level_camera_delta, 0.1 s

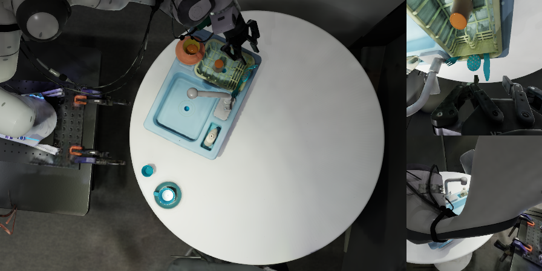R 150 1338 355, 46 71 -53, 70 8 71, 50. Camera 1516, 0 100 7, 100 0 0

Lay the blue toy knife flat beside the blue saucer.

R500499498500501500499
